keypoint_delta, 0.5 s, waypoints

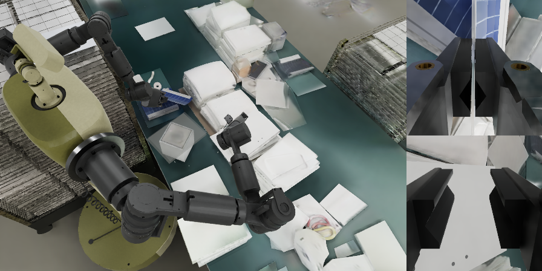R 162 978 685, 28 64 71, 65 -67 35, 25. L -211 1113 916, 29 78 56, 28 -63 73, 2. Camera 1235, 0 85 52, 100 0 0

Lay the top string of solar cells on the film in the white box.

R500500500497503498503497502 L515332431543527415535516424
